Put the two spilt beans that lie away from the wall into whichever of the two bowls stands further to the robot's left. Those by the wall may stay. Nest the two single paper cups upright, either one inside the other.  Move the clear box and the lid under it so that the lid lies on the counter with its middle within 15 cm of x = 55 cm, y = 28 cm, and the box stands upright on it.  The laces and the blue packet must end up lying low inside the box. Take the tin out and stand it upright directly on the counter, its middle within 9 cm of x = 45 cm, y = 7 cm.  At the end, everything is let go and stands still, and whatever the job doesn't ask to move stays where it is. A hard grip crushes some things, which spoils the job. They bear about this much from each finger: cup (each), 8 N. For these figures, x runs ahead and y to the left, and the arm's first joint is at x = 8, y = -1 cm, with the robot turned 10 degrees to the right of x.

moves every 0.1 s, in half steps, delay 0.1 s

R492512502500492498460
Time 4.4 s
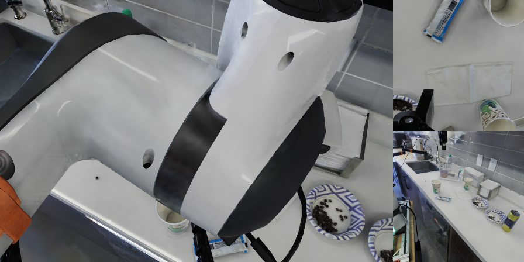C556 R515614307496599514435486575088e457559195

R486524502498484496460
R472546506498468494460
R464564509498456490460
R458576511498450488460
R456580509498446486469
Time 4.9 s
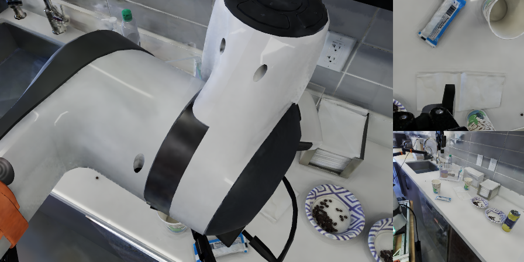C556 R510620308495599513424488564054e457559194

R458580507498446484479
R460578507498444484488
R462578507498444484500
R462578507498444484500
R462578509498444484500
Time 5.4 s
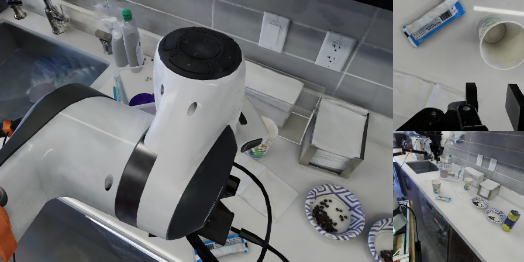C556 R501635310498600509407495536028e460558192

R462578509498444484500
R462578509498444484500
R462578509498444484500
R462576511498444484500
R460576511498444484500
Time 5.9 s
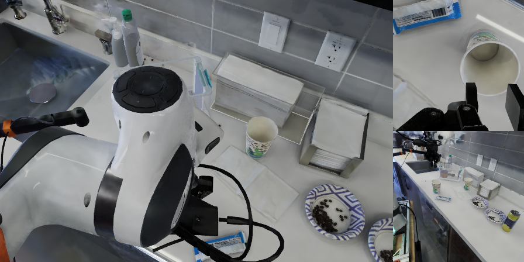C556 R492649312503600508400503502028e463557193

R460576511498442486500
R460576513498442486500
R464572513498446486500
R468564511498452488500
R472554510498460490500
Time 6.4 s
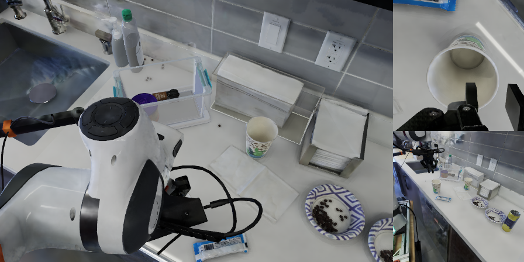C556 R484663314508599507405510469028e466555197

R484534508500472492500
R488528508500476494500
R490522508500478494500
R490522508500478494500
R490520506502480494500
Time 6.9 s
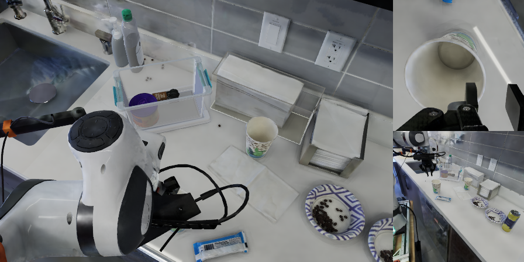C556 R480670314510599507412512454028e468554202

R490520506502482494500
R490518504502484494500
R492516504502484494500
R492514504502486494500
R496510504502488496500
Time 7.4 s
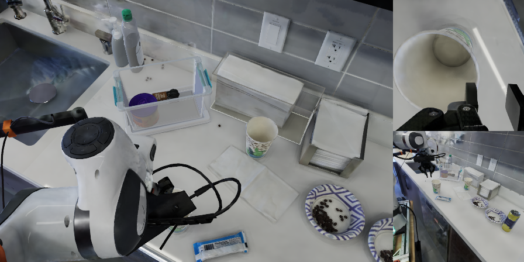C556 R478674315511599508416514447028e469553204

R498506504502492496500
R502502504502494498500
R502500504502494498500
R502500504502494498500
R502498504
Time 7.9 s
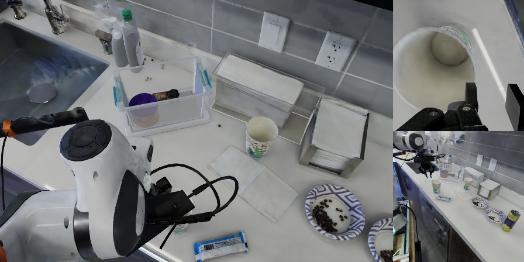C556 R477675315511599508418514445028e469553205

hold
hold
hold
hold
hold
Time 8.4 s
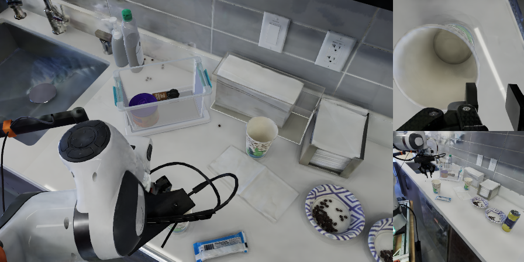C556 R478675316512599509419515443028e469553205

R508516504
R514534508
R518550508
R518558508
R516554510
R512546510
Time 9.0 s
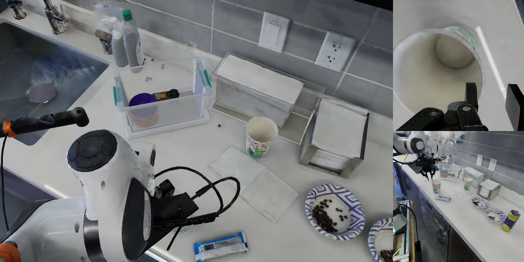C556 R479681316512599510420516442028e470552210

R508538510
R506530508500506500500
R506526506500506500500
R506522506500506498500
R508522506500506498500
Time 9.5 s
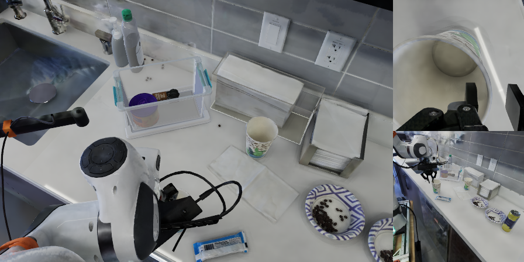C556 R480687317512599509421515441028e472552217

R506520506500508500500
R506516504500508500500
R506510504500506500500
R504506502500506500500
R504502502500506500500
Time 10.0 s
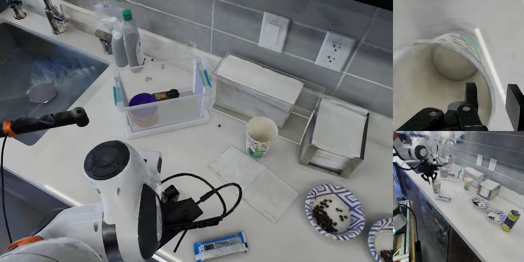C556 R481690317512599509421515441028e473552220

R504500502500506500500
R504500502500506500500
R504500502
hold
hold
hold
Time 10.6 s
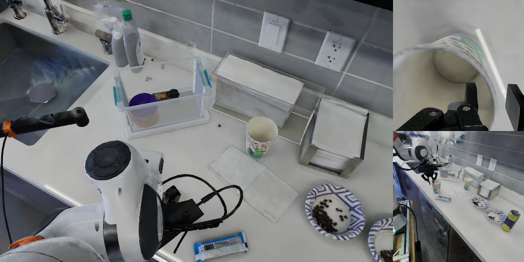C556 R481690317512599509419515443028e472552220

hold
hold
hold
R498500504500500500479
R498498504500500500479
R500500502500500500481
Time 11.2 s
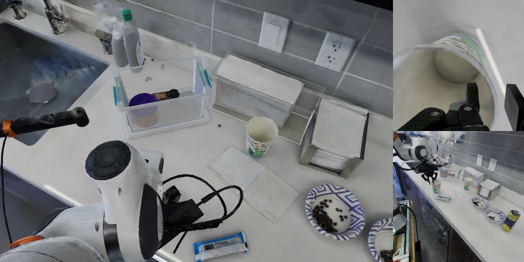C556 R481690317512599509419515443022e472552221

R500500502500500500490
R502500500504500492500
R502500502510500484500
R502498500516500476500
R502496496520500474500
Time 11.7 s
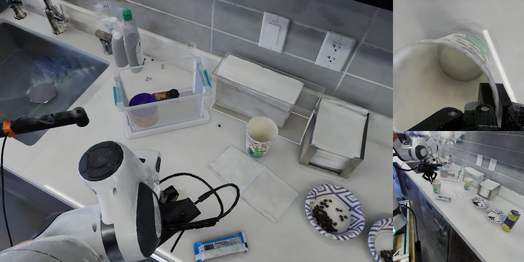C556 R481690319517598512420520444007e471552221

R506492490520500474500
R512486488522500472500
R518472488520502474500
R522462490516502478500
R522438490512500486500
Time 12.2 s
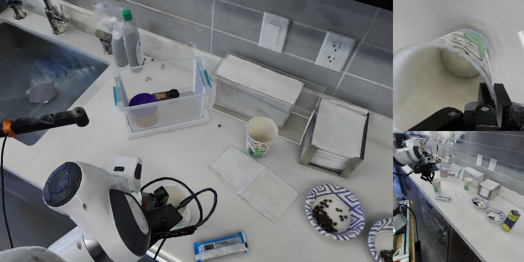C556 R480689320530593521424536446007e466553219

R522420490506500492500
R518388486500500498500
R512364484496500502500
R514364494496498504500
R516376502496496506500
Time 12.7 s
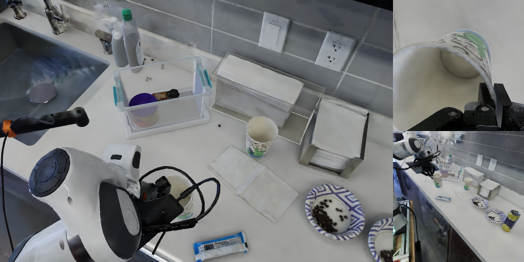C556 R483675321533592522424539449007e464554207

R530406516496496506500
R542430527494496508500
R553458539492496508500
R561478551492496508500
R563492557492496508500
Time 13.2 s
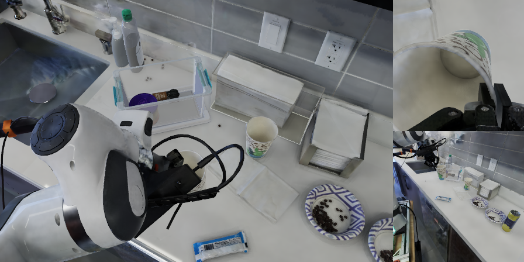C556 R491658326531592523423539449007e466555201

R567500565492496506500
R569504571494496504500
R569506573494494504500
R569506575496494504500
R569506577496494504500
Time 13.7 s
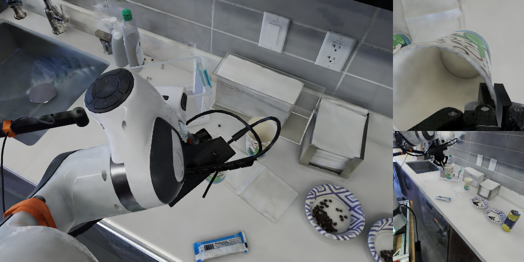C556 R504657337529593520422536448007e471552214

R567504575498494504500
R569504577498494502500
R569504577498494502500
R569504577498494502500
R569504577496494502500
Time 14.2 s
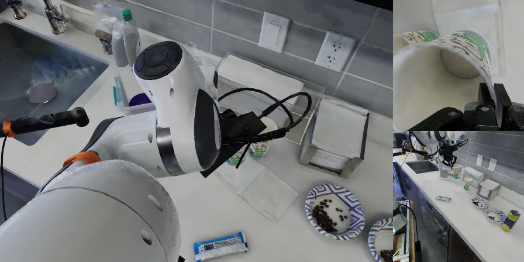C556 R517657349528594520422534448007e479552227

R571504577496494502500
R567504571496494502500
R551504553496494502500
R541504543496496502500
R535502535494496500500
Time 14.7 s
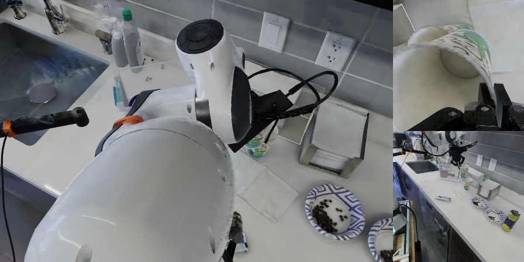C556 R529658361527594520421534448007e487554239

R531500532494496500500
R528498528494494500500
R524500522494494500500
R522500518494494500500
R518500514494496500500
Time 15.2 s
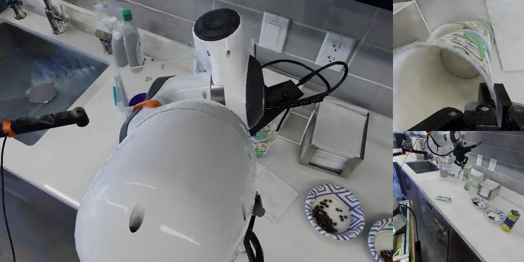C556 R534658367526594520421533448007e491556245

R516500512494496500500
R516500512496494498500
R516500510496494498500
R512500506496494498500
R506500502496494500500
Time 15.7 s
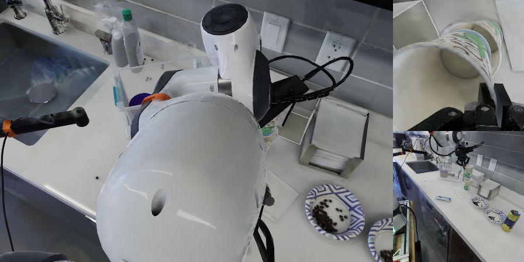C556 R537658369526594520421533448007e492558247

R504500500496494500500
R502500498496496500500
R500500496496496500500
R500500496496496500500
R498500496496496500500
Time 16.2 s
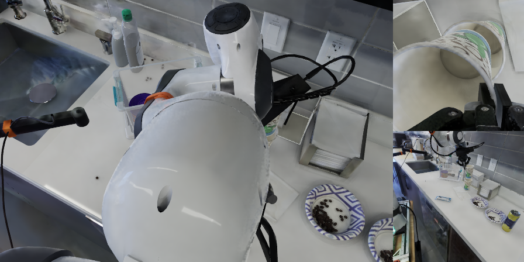C556 R538658370526594520422533447007e493558248

R498498498
R496500500
R494500500
R494500500
R496500500
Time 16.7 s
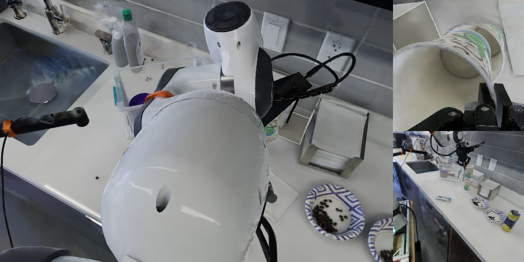C556 R538658369527595519423533446007e493558248

hold
hold
hold
hold
hold
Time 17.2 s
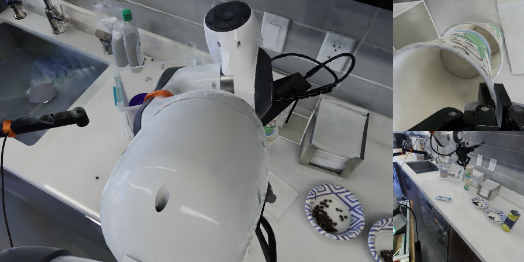C556 R537658369526595519422532446007e493558248

R500522506500500502500
R502542510500500506500
R502558512502500508500
R504566516504498506500
R504564516504498504500
R504556512
R502546508
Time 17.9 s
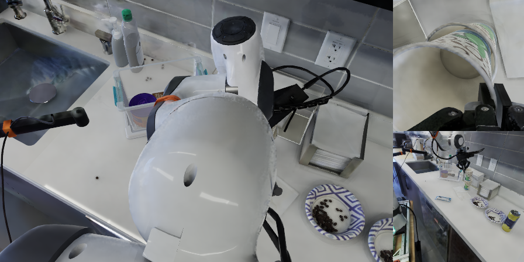C556 R537668370522596517421528445007e496560252

R504528506
R504522506
R504518504506500496500
R504518504506500496500
R504522502504500496500
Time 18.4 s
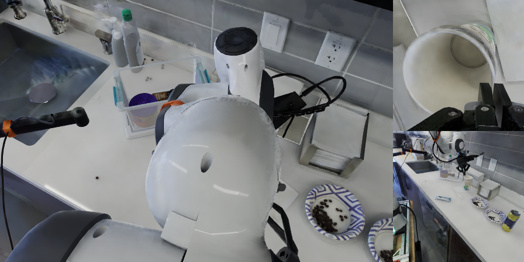C556 R537673371521596518421527445007e497562255

R502524500
R502524500504500496500
R500518500506502496500
R500512500506502496500
R500506498506502496500
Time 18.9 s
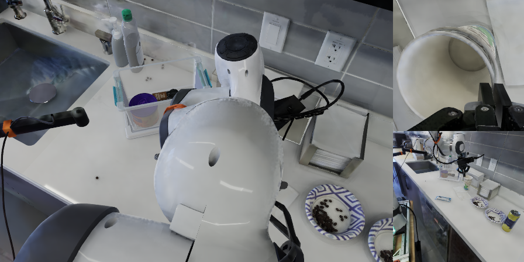C556 R538677371520596517421527444007e498563256

R500504498504502496500
R500502498504502496500
R500502498504502496500
R498504496
R498504494
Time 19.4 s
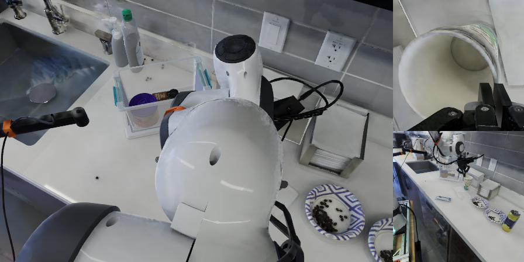C556 R538677372522596518421528445007e498563257

R500500494
R500500494
R500500494
R500500494
R500500494
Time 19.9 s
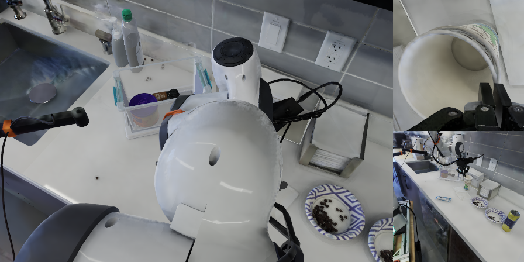C556 R538677372522596519421529446007e498563256

R500500496
hold
hold
hold
hold
R498492498500500500514
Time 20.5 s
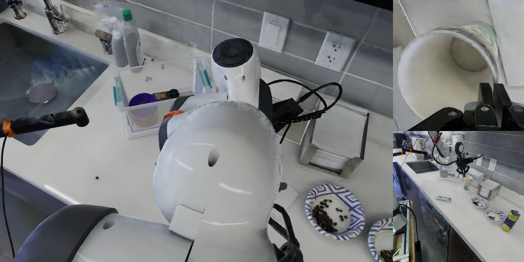C556 R538678371522596519421529446007e498563256

R496484496500500500514
R490480498500500500513
R482478502
R474480508504512506500
R464484515508524512500
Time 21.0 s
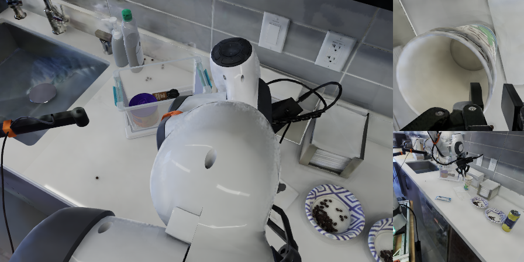C556 R537676371523595520421530446022e498563255

R452492523512534520500
R443498531516540524500
R437502537518544526500
R435506543520546528500
R439512547520546528500
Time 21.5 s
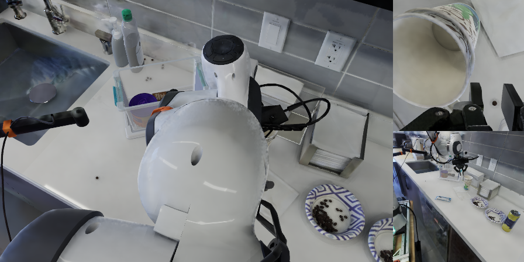C556 R529676375518596523409525467022e496562256

R445518551520546528500
R451530559520546528500
R455542567518544528500
R471558574516540526500
R485568582516536522500
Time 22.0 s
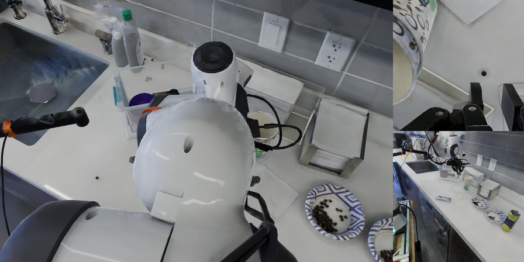C556 R520680381511595530401513497022e496565260

R499576588514532520500
R507582590512528518500
R509580586510522516500
R509558572508516512500
R507550562506510508500
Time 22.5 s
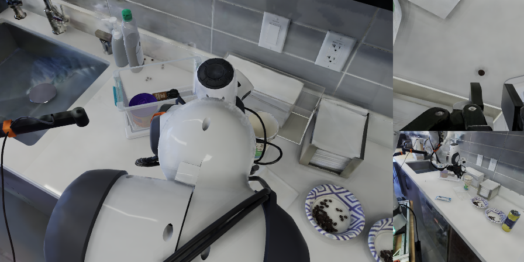C556 R519694390508593535401503516022e499573270

R505542554504506504500
R503540548
R501536544
R503534542
R505528538
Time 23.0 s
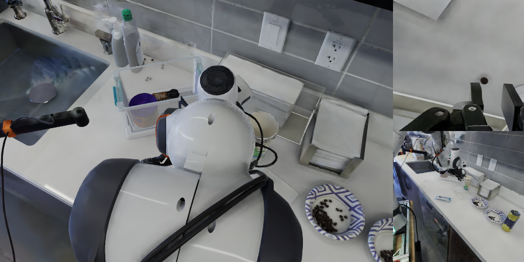C556 R520701394507593536402501518022e500579276

R505526536
R505524536
R505522536
R503522534
R503516532
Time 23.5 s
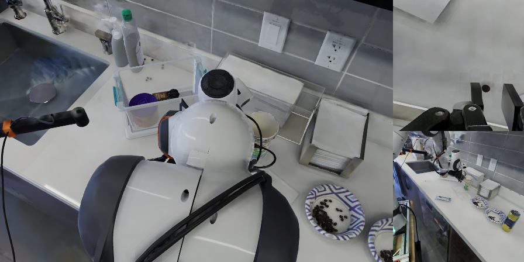C556 R520705396507593536402501519022e501582278

R502512530
R502508528
R502506528
R502504526
R502504526
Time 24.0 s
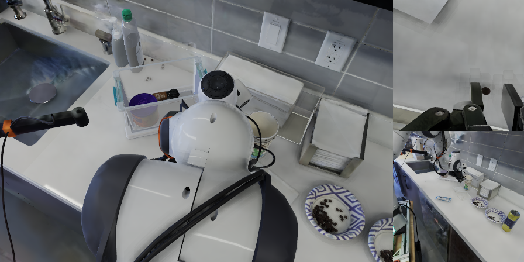C556 R520706396507593536402500519022e501583279

R502506522
R502506516
R502504508
hold
hold
